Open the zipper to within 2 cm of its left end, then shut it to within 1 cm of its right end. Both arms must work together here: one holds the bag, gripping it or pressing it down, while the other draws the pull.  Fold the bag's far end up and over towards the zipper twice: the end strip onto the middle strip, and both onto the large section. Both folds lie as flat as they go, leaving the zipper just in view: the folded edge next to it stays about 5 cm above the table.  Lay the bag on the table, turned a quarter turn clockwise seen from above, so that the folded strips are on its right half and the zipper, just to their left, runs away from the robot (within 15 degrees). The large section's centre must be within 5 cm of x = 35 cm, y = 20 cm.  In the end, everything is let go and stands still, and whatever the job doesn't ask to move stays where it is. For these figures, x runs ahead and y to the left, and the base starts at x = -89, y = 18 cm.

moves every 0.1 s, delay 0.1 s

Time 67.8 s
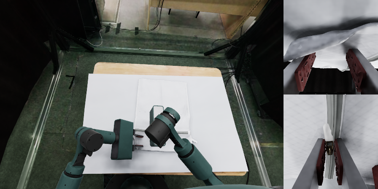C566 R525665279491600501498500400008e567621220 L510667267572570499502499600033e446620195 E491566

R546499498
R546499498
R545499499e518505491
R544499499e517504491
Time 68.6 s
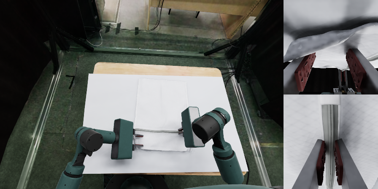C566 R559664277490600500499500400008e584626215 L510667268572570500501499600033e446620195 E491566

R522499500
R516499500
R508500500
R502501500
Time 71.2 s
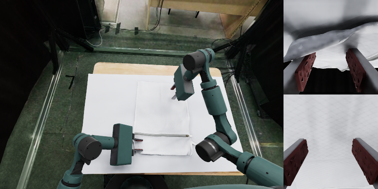C566 R549660331483598494499494400048e576616267 L509667262571570500501498600033e446620189 E491566

R495509525497500501500 L499501494
R499511516497500500500 L500501495
R500513508 L499501497
R500513507498500500500
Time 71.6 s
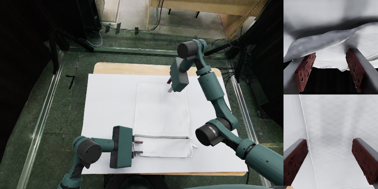C566 R547664339483598491499490400048e576610276 L509667260571570500501498600033e446620187 E491566

R500511503
R501508501
R500507500
R500506500
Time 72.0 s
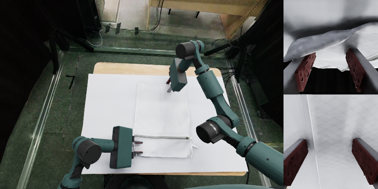C566 R547668340483598489499489401048e577610277 L509667260571570500501498600033e446620187 E491566

R500503500e507502500
R500503500e507502500
R501503500
R500502500
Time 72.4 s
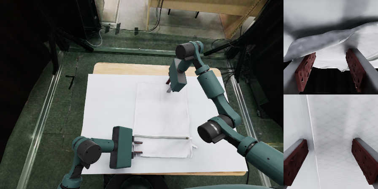C565 R547668340482598489499489401048e578610278 L509667260571570500501498600033e445620187 E491566

R500502499
R500502499
R500502500
R500503500
R500503500
R500502499
R500502499
R500500496
R500497493
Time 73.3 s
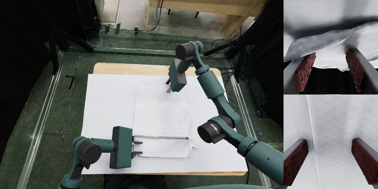C565 R547668340482598490499490401048e578610277 L509667260571570500501498600033e445620187 E491566

R500498492
R500501492
R500502495
R500501497
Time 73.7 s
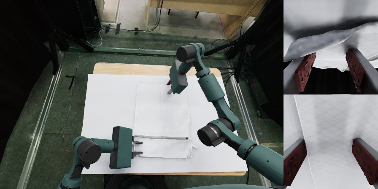C565 R548668338483598490498490401049e578613274 L509667260571570500501498600033e445620187 E491566

R499498498505500500500
R499495498510500500500
R499494497513500500500
R500493498515500500500
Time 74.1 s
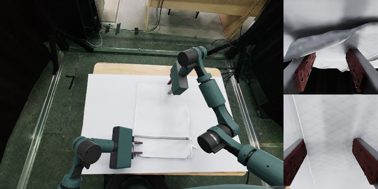C565 R548665337483598506498506400049e579617267 L509667260571570500502498600033e445620187 E491566

R500489495512500500500e507513477
R499485493508500500500
R499480490504499499500
R499478487502500499500
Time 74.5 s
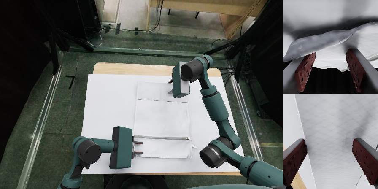C565 R548659335483597516499516401049e580620260 L509667260571570500502499600033e445620187 E491566

R499478482503500500500
R499479478504500500500
R499483474506500500500
R499486471508500500500
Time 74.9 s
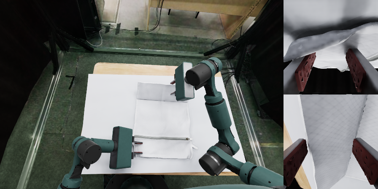C565 R547649327483596524499524403049e580622252 L509667260571570500502499600033e445620187 E491566

R500492468509500500500
R499496468511500500500
R499501471510500500500
R499504474508499500500
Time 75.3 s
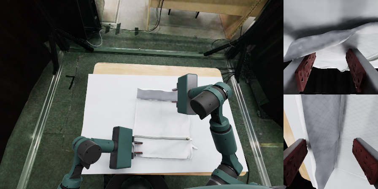C565 R547645315483591539499539408049e582626236 L509667260571570500502499600033e445620187 E491566

R500505482506499500500
R500505489505500500500e505500473
R500497494e497499488
R500490497
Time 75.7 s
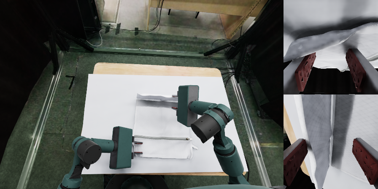C565 R546646309483588545499545411049e585627226 L509667260571570500502499600033e445620187 E491566

R500493507499500500500
R500498514498500500500
R500507509496500500500
R500513502495500500500
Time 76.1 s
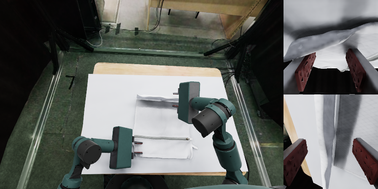C565 R547646313483589542499542409049e583627228 L509667260571570500502499600033e445620187 E491566

R500514488494500500500
R499512478493500500500
R499514473491500500500
R499515471489500500500
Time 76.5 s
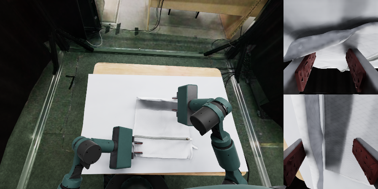C565 R547651304483594531499531405049e581626227 L509667260571570500502499600033e445620187 E491566

R499517474486500500500
R500518478484500500500
R499517484485500500500
R499515489485500500500e487497512
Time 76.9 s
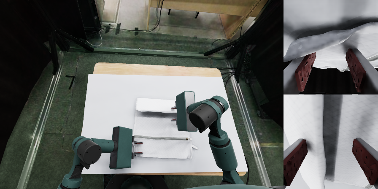C565 R547658296483598512499512401049e578626228 L509667260571570500502499600033e445620187 E491566

R501506499489500501500
R502498507494500501500
R505496514494500500500
R506496518492500500500
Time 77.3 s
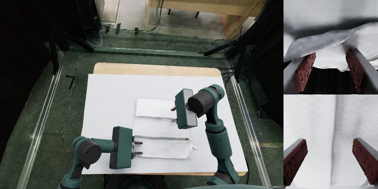C565 R548658298483598499498499400049e575624238 L509667260571570500502499600033e445620187 E491566

R507499528490500500500
R509502535488500500500
R511504535488500500500
R511505532489500500500
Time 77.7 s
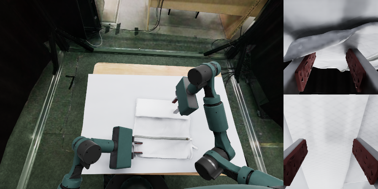C565 R551659310482597483498483402049e575621255 L509667260571570500502499600033e445620187 E491566

R509509519490500500500
R507513508492500500500
R506514502494500500500
R505513501495500500500
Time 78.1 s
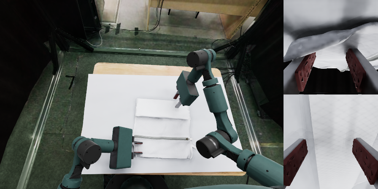C565 R555664315483594471498470405049e578617266 L509667260571570500502499600033e445620187 E491566

R502508501
R500503500
hold
hold
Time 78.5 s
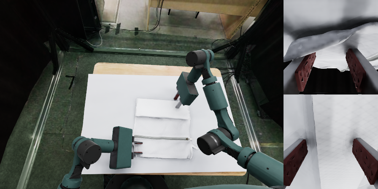C565 R556665315483593469498468405049e579617267 L509667260571570500502499600033e445620187 E491566

hold
R500501494
R500501488
R500501488
R500501492
R500497496
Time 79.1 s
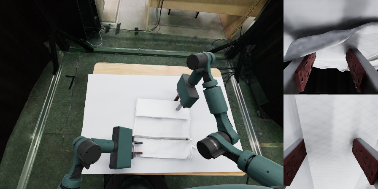C565 R556665312483594470498469405049e578618265 L509667260571570500502499600033e445620187 E491566

R500494498
R499489498
R499484497
R499481495502500500500
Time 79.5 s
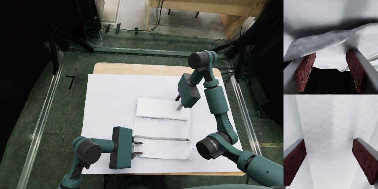C565 R556659311483594470498469405049e577618264 L509667260571570500502499600033e445620187 E491566

R499479493504500500500
R499479491506500500487
R500480489507500500487
R500482486506500500481e500506487
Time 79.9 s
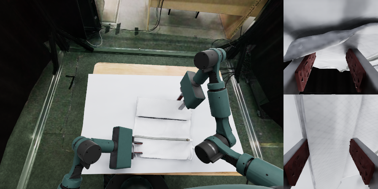C566 R555651308483596478498477403039e576619261 L509667260571570500502499600033e445620187 E491566

R500483484506500500485e501506486
R500487483508499500481
R499491482509499500485
R499495483506500500482
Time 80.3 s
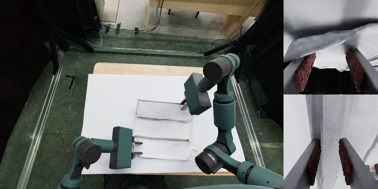C566 R555645302482598490499490401015e576621254 L509667260571570500502499600033e445620187 E491566

R500497485504500500486
R500498488504499500500
R500499489504499500500
R500500489509500500500
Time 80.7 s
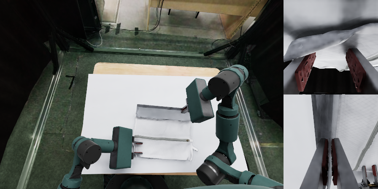C565 R555643296482598496498496400002e577624245 L509667260571570500502499600033e445620187 E491566

R500501488513500499500
R500502484517499499499
R500503481521499500499
R500506478525499500500
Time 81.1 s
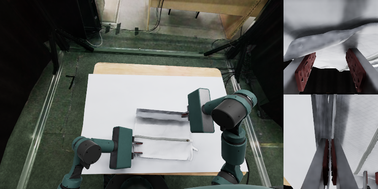C565 R554643291482596522498522402002e586625225 L509667260571570500502499600033e445620187 E491566

R501508475528500499500
R502512474529500498500
R502514474529499498500
R502516476528498498500
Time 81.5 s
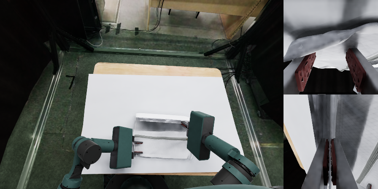C566 R553646282483577561496561421001e610617191 L509667260571570500501498600033e445620187 E491566

R502517477527498497500e547455459
R501518481516498497514e523474478
R501518484506498497509
R501515490
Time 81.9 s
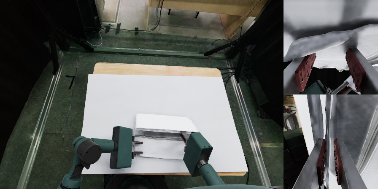C566 R554653275484559579499580440011e626604178 L509667260571570500501498600033e445620187 E491566

R500516491
R500512495
R500509496
R500502492
